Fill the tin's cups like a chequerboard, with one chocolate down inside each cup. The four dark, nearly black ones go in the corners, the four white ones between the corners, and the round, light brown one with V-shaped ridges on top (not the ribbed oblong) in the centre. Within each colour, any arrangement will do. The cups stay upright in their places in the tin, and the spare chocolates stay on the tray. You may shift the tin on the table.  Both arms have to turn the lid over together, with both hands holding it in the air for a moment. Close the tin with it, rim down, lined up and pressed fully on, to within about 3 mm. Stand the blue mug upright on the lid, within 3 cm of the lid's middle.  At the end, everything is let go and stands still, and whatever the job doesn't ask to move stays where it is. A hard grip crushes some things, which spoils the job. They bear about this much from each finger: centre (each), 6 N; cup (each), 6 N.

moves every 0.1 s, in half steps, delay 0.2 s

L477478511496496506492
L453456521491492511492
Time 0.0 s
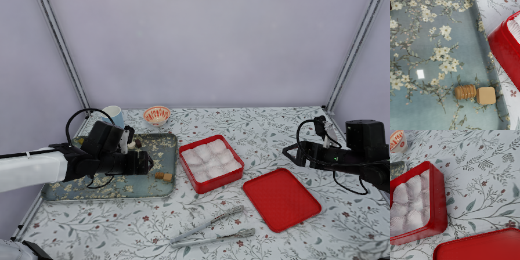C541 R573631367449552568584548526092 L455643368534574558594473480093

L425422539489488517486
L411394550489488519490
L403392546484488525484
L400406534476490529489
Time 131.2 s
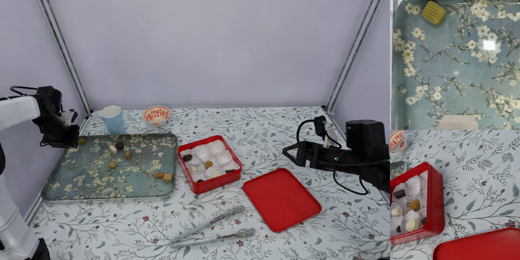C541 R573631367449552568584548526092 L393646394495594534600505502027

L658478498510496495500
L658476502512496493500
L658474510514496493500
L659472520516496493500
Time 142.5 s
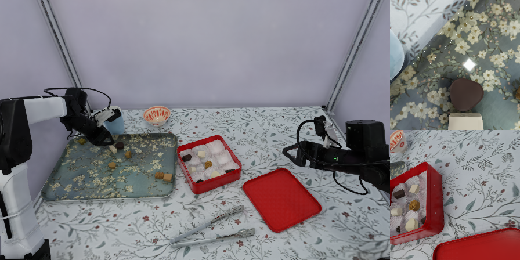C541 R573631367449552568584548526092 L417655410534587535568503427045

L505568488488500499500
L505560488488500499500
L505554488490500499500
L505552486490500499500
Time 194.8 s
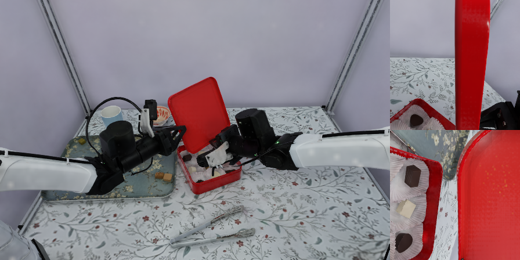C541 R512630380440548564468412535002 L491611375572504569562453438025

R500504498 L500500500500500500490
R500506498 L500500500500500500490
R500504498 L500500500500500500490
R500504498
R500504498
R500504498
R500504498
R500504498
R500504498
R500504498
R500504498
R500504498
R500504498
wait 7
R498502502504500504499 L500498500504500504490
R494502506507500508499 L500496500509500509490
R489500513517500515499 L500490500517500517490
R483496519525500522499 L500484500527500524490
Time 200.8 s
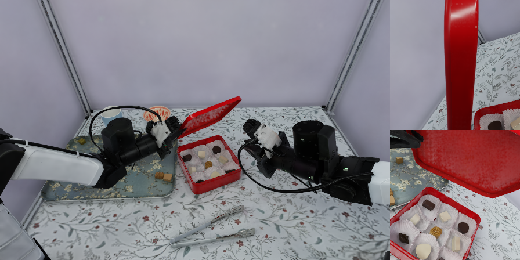C541 R534614359439534571565470570009 L492614378582502558545559433011

R540558463449510509500 L506556498577530553490
R530550472464508502500 L508552501577530553490
R523544481476506496500 L508552505575528549490
R521540487482506495500 L510552507573528549490
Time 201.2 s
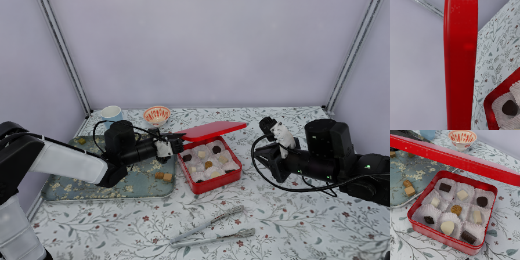C541 R540617354438544565570495571009 L492623378588508547518587453011

R521534491486504495500 L508572507557524544490
R521532491486504495500 L506590506544520539490
R518528493488504495500 L502592502526514530490
R514524493492502495500 L500584502515508521490
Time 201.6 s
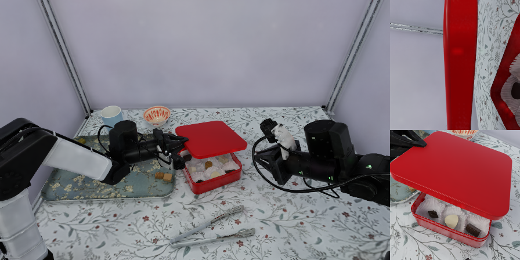C541 R541619353438547563571499570009 L494629379591513540494598483011

R506516494 L498550502509506511490
R504508498 L498526502506504504490
L498512502
R500496502 L498506502
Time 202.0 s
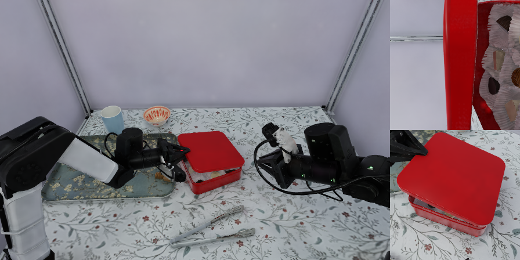C541 R543622352440551561572501570009 L494639379591520538483598490011

R498496502 L498508502
R498496502 L498508502
R498496502 L498508502
R498496502 L498508500
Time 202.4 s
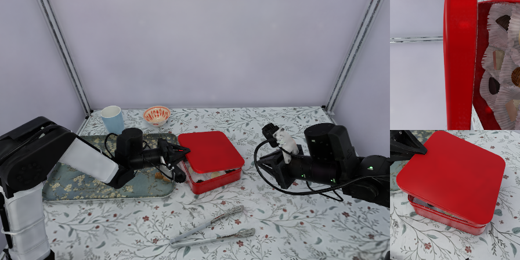C541 R543623352440552561572501569009 L494640379591520537482598491011

R498496502
R498496502
R498496502
R498496502
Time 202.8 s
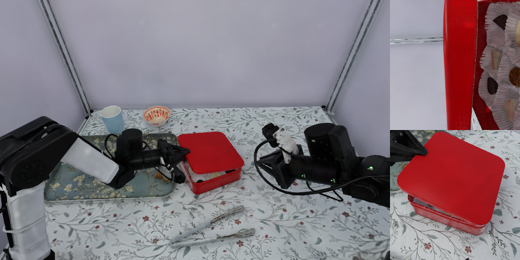C541 R543623352440552561572501569009 L494641379591519537483598492011

R498496502
R498496502
R498496502
R498496502
R498496502
R498496502
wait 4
L502510502500498498490
L504516506502496494490
L506522506504496494490
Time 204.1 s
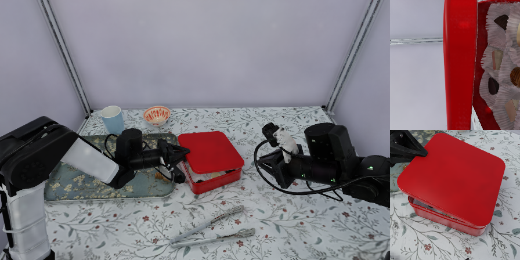C541 R543622352440551561572501569009 L494641379591519537483598492011

L506518506505494492490
L504508504505494492490
L502502502503496492490
L498504500500496494490
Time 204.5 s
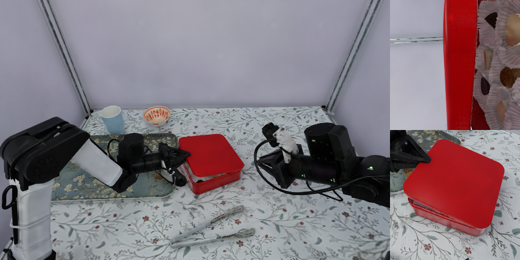C541 R543622352440551561572501570009 L495645380591518537484598493011

L498508498500496494490
L494508494
L492506493
L489502491
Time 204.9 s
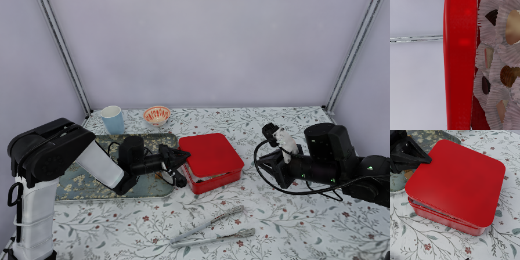C541 R543622352440552561572501570009 L494647380591515538486599495011

L486502493
L488502495
L490500499
L494500500
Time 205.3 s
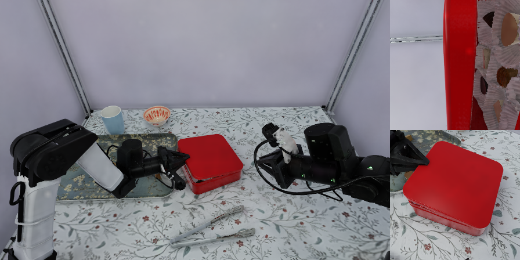C541 R543622352440552561572501570009 L494647379591514538487599496011

L494500500
L494500498
L494500498
L496500500
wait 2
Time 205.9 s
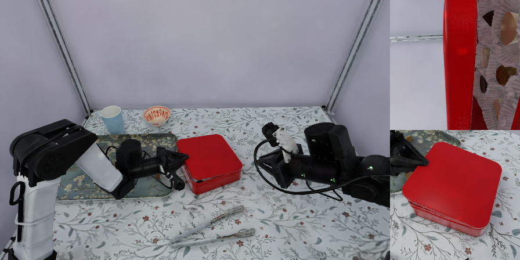C541 R543622352440551561572501570009 L493647379591514539487599496011

hold
L498500500500500498514
L498500500500500498510
L498498500500500498509
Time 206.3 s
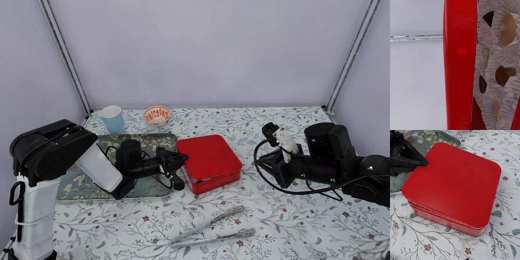C541 R543622352440551561572501570009 L493647379591514539487599495011

L500498500
hold
hold
hold
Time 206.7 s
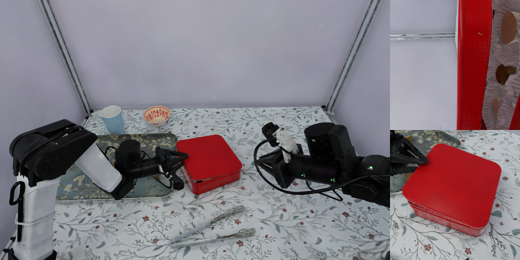C541 R543622352440551561572501570009 L492647379591513539488599494021

hold
hold
L498504498495500510500
L494508496493500520500
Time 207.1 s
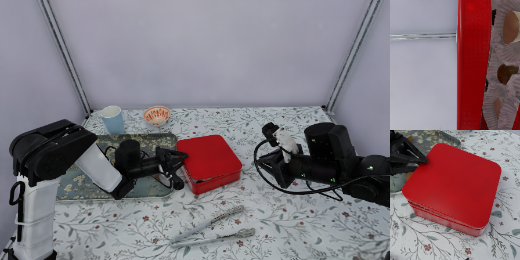C541 R543622352440551561572501570009 L492647379591513539488599495021

L490510495488500529500
L486502495490500533500
L482502495490500533500
L480510497490500535500
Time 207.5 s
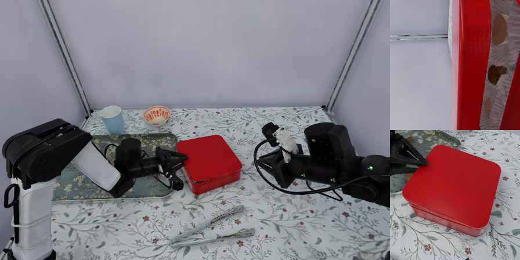C541 R543622352440551561572501570009 L492648378590520538482598491021

L478510499492500532500
L476504500494500528500
L470484498489494521500
L468466496483490519500
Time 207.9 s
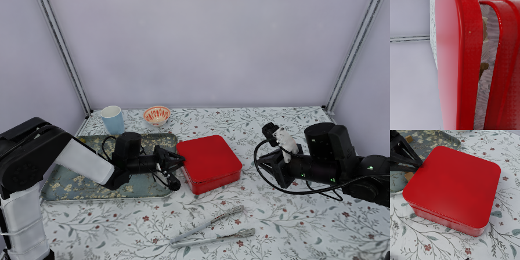C541 R543622352440551561572501570009 L489649376587534536469594485021

L474454498466472502500
L482450501449458485500
L488458503434444470506
L490468499422436461506
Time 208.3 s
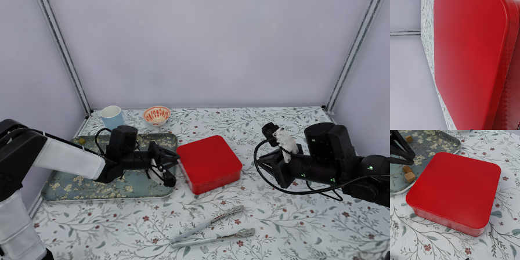C541 R543622352440551561572501570009 L485644375583540538467591475021

L490468497419432457507
L493470492417432455500
L490468495419430455505
L486472497419430455500
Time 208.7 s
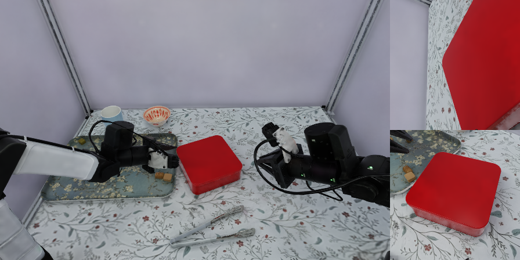C541 R543622352440551561572501570009 L483636377579538549496582443028

L482474501421430457506
L482470505423430457500
L479464511429430457506
L477456515433432458500
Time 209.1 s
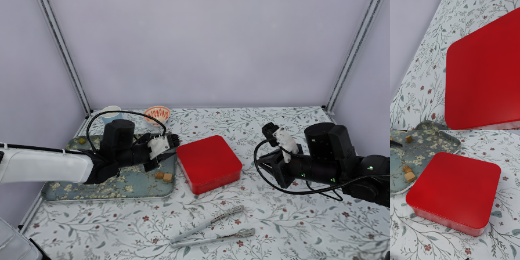C541 R543622352440551561572501570009 L482633376571541558533553422035

L465460520438432462507
L454466523440434464505
L423478545452436475511
L394490563463440484509
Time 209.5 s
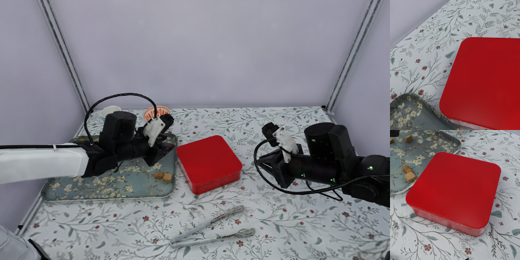C541 R543622352440551561572501570009 L480628378562546563561522424041

L360498589474442494514
L351504597480448501509
L355506597484454505514
L361514597484458507509
